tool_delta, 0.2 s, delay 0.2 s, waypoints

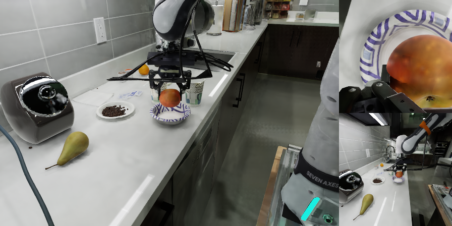R 0 332 715, 0 100 0, -100 0 5, 69. Camera 427, 0 48 88, 100 1 0

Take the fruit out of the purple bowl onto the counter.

R521514500500500501460
